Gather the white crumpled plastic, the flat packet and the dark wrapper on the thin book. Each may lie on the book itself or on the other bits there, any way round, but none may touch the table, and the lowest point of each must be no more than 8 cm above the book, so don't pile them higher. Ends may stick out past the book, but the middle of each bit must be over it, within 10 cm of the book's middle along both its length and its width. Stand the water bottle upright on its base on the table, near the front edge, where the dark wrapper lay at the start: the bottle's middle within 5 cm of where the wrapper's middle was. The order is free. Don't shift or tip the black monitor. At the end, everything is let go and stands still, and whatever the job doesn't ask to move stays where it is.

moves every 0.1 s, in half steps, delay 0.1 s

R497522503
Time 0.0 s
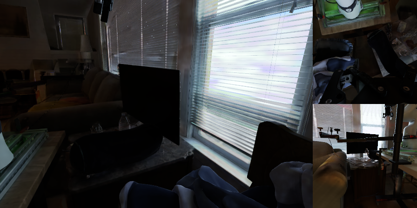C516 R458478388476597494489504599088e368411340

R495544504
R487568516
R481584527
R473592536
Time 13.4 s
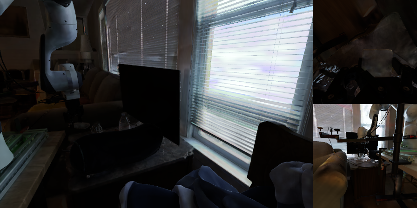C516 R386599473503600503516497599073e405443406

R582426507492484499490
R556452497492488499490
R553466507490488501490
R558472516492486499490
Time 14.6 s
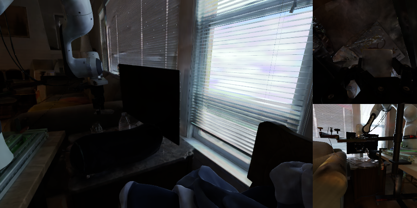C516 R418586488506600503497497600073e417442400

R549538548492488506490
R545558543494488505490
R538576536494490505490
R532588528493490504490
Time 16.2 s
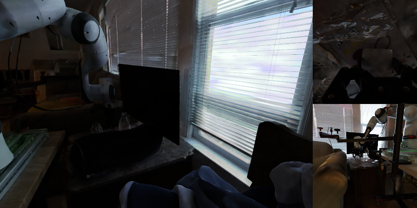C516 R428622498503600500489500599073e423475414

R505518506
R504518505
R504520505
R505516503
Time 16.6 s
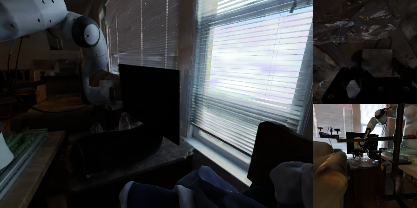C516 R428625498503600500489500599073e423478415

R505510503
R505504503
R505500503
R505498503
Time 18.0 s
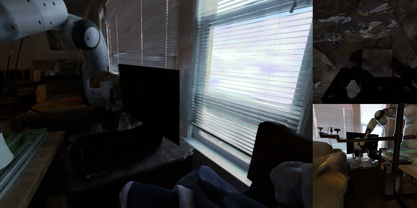C516 R429627499503600500487500599078e423480415

R499460490500502500510
R502426469
R503396445
R502380407496506501500
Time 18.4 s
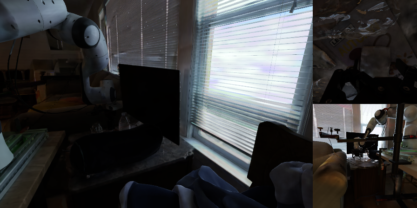C516 R429622499504600501487500599088e423475413

R501374378496512501500
R494402392496512501500
R486418391497514503500
R480430393497516503500
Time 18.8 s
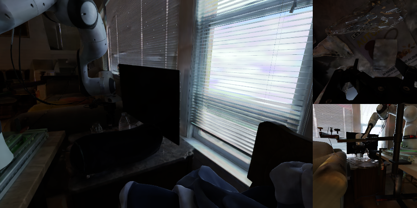C516 R432610489505600498490502599088e424462409

R479436392497520503500
R473438389497522500500
R468440385497524500500
R462444388496524498500
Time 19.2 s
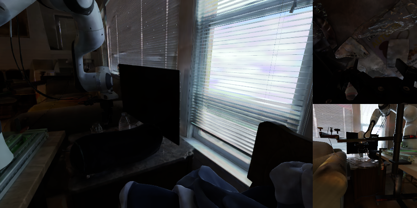C516 R430604476505600495497506600088e423451404

R454454387496524498500
R449464388496524498500
R448472392497524500500
R446488396497522500500
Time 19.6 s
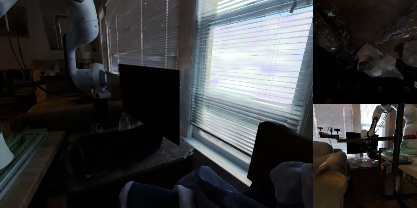C516 R425601463504599490508509599088e420443400

R446500399497522500500
R446510406499520498500
R451522424499518498500
R457526440500514497500
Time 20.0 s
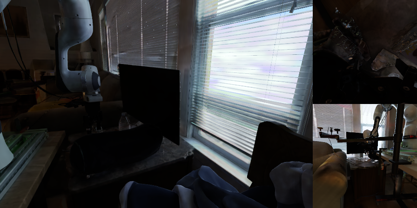C516 R418604449503599486517513598088e417441399

R465528456502510499500
R470530468503506500500
R476526475
R480524480
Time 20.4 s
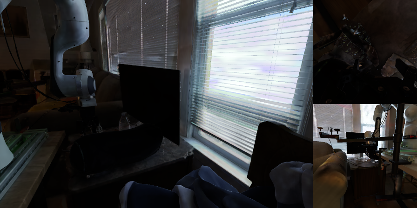C516 R414608443503599485522514597088e414442402

R481522484
R481520487
R480518488
R481518490
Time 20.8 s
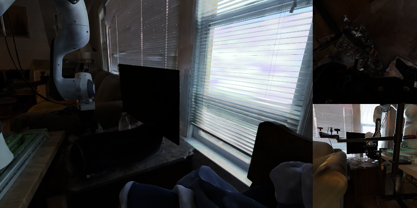C516 R413611442503599485522514596088e414444404

R481518490
R482516491
R485510495
R487506498
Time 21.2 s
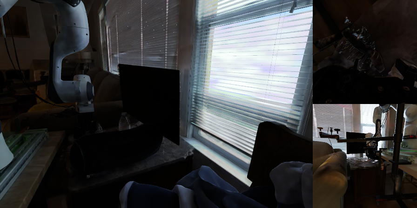C516 R412614440503599485522514596088e413446405

R489502499
R490500501
R490500501
R490500498
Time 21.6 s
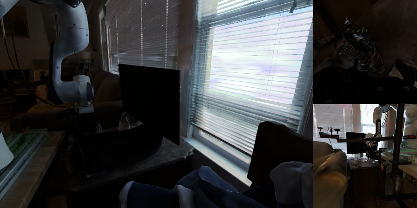C516 R411614441503599485522514596088e413446406

R493500495
R495500494
R498498494
R499498496
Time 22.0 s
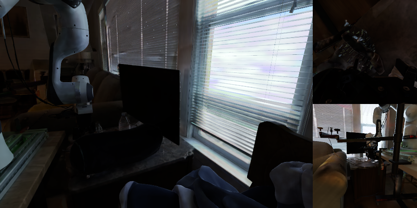C516 R410615441503599486523513597088e413446406

hold
hold
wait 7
R512506498499502498470
R521518497499502498470
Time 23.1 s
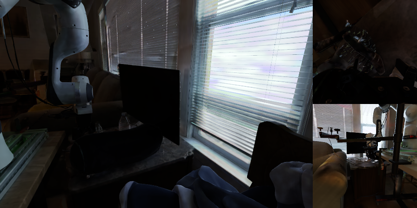C516 R410615440502599486523513597086e413446406

R531530497499502498473
R533540501498500501483
R529546504498500501492
R526548509
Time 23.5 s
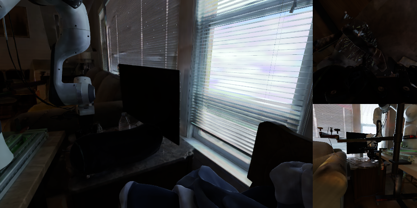C516 R415617438504599485525513596057e414448406

R519542510
R513540510
R512538508
R512536508
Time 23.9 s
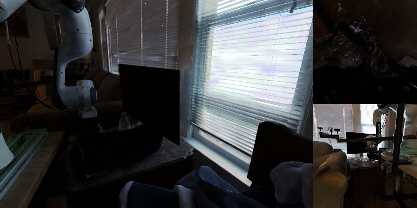C516 R417620439504599485526514596057e415451408

R512538508
R511538507
R509536508501496504500
R506532508501496504500
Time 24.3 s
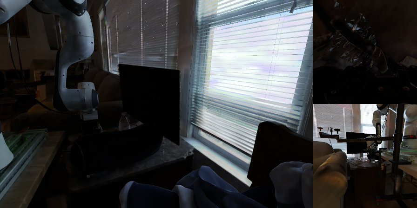C516 R418622438504599485526514596057e415453409

R506526508
R505522509
R505518506
R505518506
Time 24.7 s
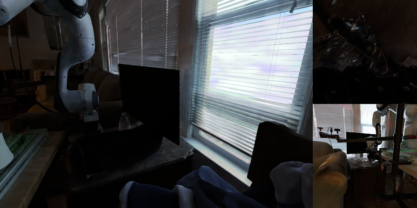C516 R418624439503599485526513596057e416454410

R505518506
R502516506
R500514506
R495508504
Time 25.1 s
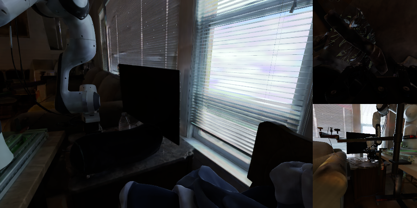C516 R419625439503599485524513596057e417456410

R495502504
R496498501
R497496500
R499496498
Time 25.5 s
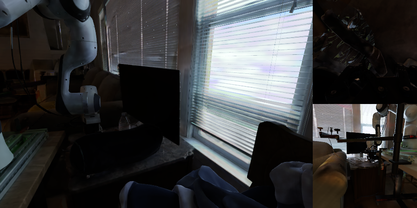C516 R419626440502599486524513596057e417457410

R500496497
R502496499
R502496499
R502496499
R502496499
R502496499
R502496499499500498460
R502496499499500498460
R502496499499500498460
